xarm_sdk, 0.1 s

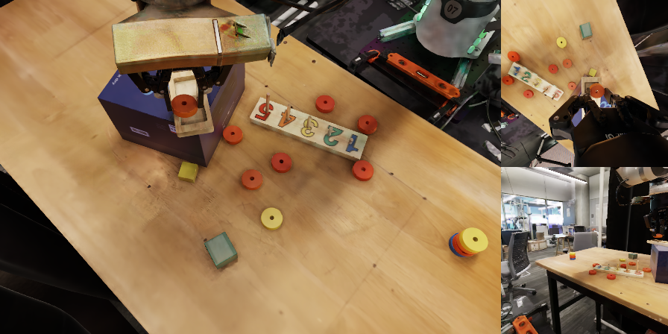R 699 -80 168, 12 1 -99, 87 -48 10, 35. Camera 830 208 556, -30 -35 -89, -75 66 0
arm.set_servo_cartesian([699.2, -80.2, 167.8, 174.1, -3.7, 61.5])
arm.set_gripper_position(356)

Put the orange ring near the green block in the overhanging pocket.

arm.set_servo_cartesian([694.9, -78.3, 164.1, 174.7, -5.3, 61.9])
arm.set_gripper_position(0)
